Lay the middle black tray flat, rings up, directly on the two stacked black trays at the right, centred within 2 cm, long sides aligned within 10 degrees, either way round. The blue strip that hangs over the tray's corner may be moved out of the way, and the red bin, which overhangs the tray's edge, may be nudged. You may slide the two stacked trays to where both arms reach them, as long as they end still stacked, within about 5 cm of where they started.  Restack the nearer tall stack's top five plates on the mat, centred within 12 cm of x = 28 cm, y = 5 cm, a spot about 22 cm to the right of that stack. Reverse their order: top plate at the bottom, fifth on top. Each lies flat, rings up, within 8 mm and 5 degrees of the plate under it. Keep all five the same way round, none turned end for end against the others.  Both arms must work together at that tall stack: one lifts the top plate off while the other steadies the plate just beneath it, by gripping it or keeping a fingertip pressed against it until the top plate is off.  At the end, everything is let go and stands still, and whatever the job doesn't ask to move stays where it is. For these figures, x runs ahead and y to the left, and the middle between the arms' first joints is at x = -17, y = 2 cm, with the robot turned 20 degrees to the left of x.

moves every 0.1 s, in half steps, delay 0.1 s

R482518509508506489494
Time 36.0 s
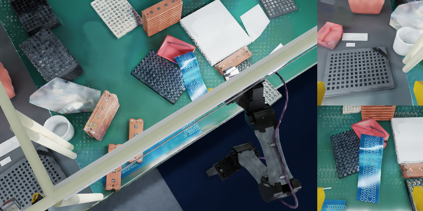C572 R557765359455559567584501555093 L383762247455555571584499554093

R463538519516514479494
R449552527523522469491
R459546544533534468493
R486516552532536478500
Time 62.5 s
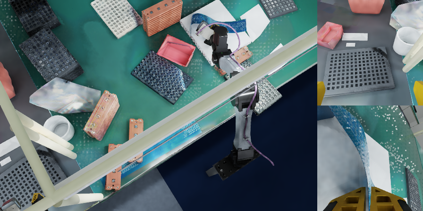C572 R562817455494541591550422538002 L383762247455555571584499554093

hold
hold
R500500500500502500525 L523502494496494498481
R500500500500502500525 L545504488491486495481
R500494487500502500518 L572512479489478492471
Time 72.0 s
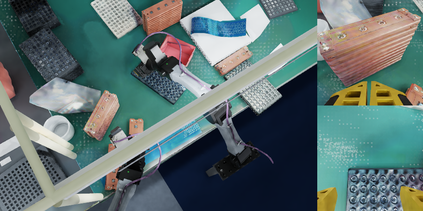C572 R477813401447576539559499581065 L452797314443541571579503562000

R450584539
R460596529
R465606524494502494500
R467590523496502495500
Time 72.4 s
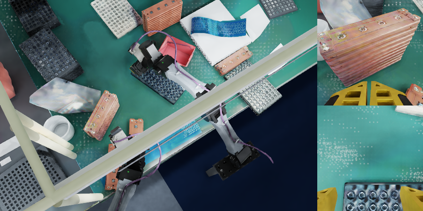C572 R471818406446574539558499581065 L452797315443541571579503562000

R465576527
R478566516
R485572510494504494500
R488574510495504493500
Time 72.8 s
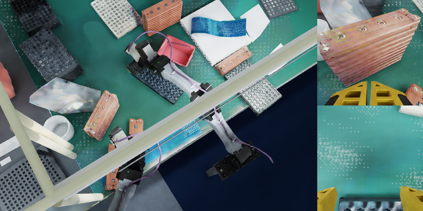C572 R467823409445573540558499581065 L452797315443541571579503562000

R488576510495504493500
R493580505493502492500
R495578502491502491500
R496576503493502492500
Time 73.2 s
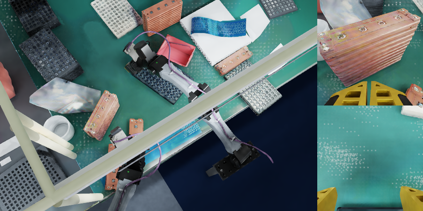C572 R464825411444572541558499581065 L452797315443541571579503562000

R495574504493504492500
R496576503493504492500
R496574503493504492500
R501572498492502489500
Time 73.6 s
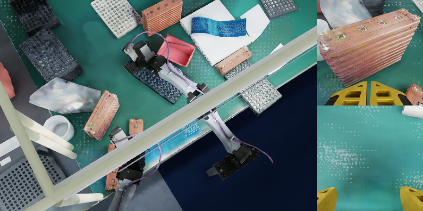C572 R463827412444572541558499581065 L452797315443541571579503562000

R504566497492502489500
R505562496491502491500
R506564494491502491500
R505564496493502492500
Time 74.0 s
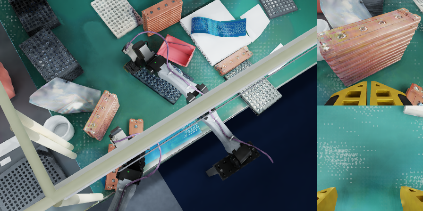C572 R463828412444572541558499581065 L452797314443541571579503562000

R506560497493502492500
R505544496495502493500
R503520499
R503506499
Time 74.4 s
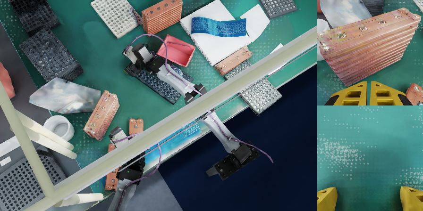C572 R463835411446575538558500581065 L452797314443541571579503562000

R504506500
R504506500
R504506500
R504506500
R503506499
R503506499
R503506499
R503506499
R503506499
R504504500
R507504499
R512502495497502496500
R519498490
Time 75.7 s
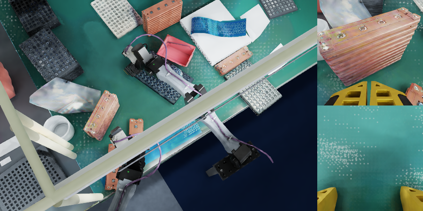C572 R463835412446575540559499581065 L452797314443542571579503561000

R526496480494500494500
R535494473491500491500
R551492459489496487500
R564492443486492484500
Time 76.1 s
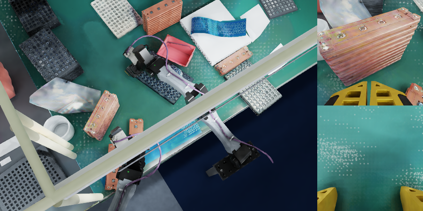C572 R465835410447575540559499581065 L452797314443542571579503561000

R581492432483490480500
R586492432483488480500
R569494451486490484500
R540482476490492488500
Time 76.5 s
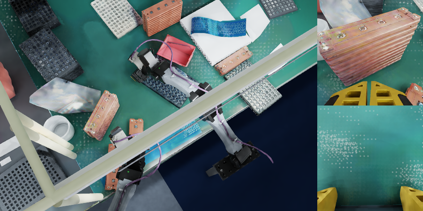C572 R473834402451580536557499582065 L452797314443542571579503561000

R512472495491492491500
R498478504491492491500
R486486513492492494500
R483498516496494495500
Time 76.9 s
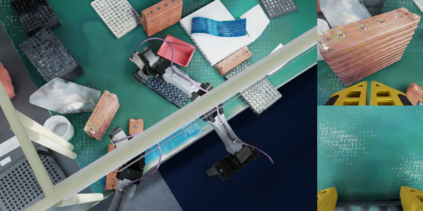C572 R474832401454583532557499582065 L452797314443542571579503561000

R484504512496494495500
R487496507498494499500
R487488507500494500500
R492490502500494500500
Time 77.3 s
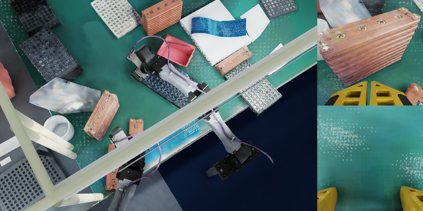C572 R472835403457585530557500582065 L452797314443542571579503561000

R491496504500494500500
R494502503498494499500
R494504503498494499500
R497504501498494499500
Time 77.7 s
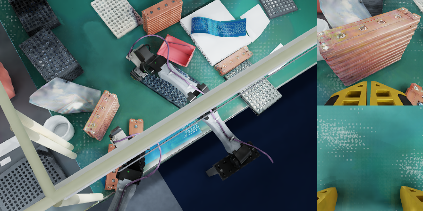C572 R471835404457585530557500582065 L452797314443542571579503561000

R500504496498494499500
R500504496498494499500
R500504496498494499500
R500504496498494499500
R500504496498494499500
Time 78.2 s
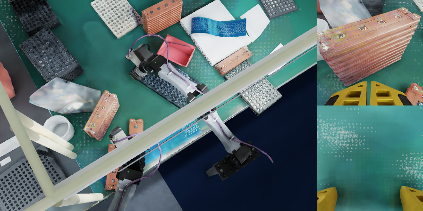C572 R471835405457585530556499583065 L452797314443542571579503561000

R500504496
R500504496
R498504495
R500504496
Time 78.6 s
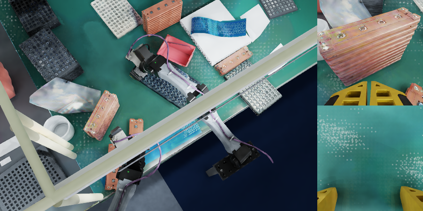C572 R471835405457585530555499583065 L452797314443542571579503561000

R500504496
R500504496
R500504496
hold
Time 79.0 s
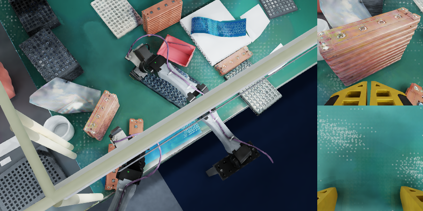C572 R471835404457585529554499584065 L452797314443542571579503561000

hold
R504502497500504500500
R504502497501508503500
R518500487498508499500
R535498478496508495500
R539494473495506493500
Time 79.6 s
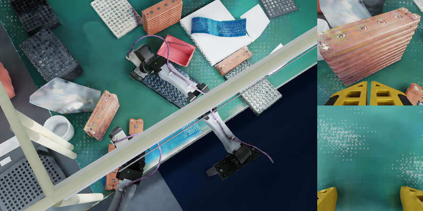C572 R471835404455584530555499584065 L452797314443542571579503561000

R543492471494504490500
R557492465491500486500
R572490454489498483500
R592490442487494477500
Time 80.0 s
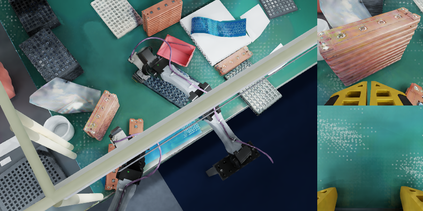C572 R475835400456585528554500584065 L452797314443542571579503561000

R603492439486492475500
R586496453487494477500
R555484477490498481500
R528474494493500483500
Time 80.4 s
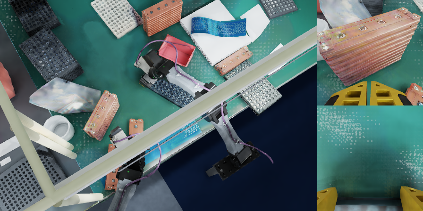C572 R483834394459588523551501586065 L452797314443542571579503561000

R514478503493500483500
R498486517496502486500
R488492523500504491500
R486488522504504493500
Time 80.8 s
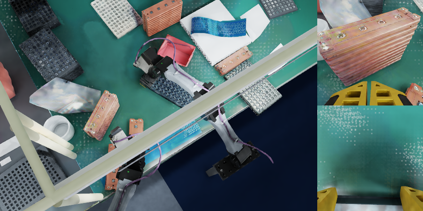C572 R483834393466593516549503587065 L452797314443542571579503561000

R490482519506504497500
R495486518506504497500
R496492516507504495500
R496498516507504495500
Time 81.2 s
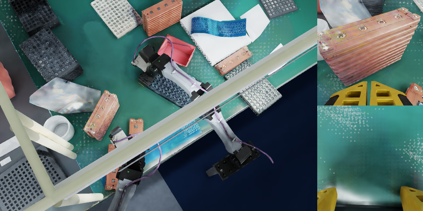C572 R482835395468594514549504587065 L452797314443542571579503561000

R496502516507504495500
R497506514507504495500
R498506512507504495500
R499504511507504495500
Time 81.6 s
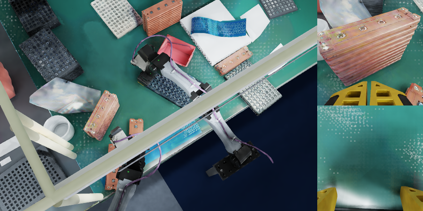C572 R481835395468594514550504587065 L452797314443542571579503561000

R500504509507504495500
R500506509506504497500
R500504509506504497500
R500504509506504497500
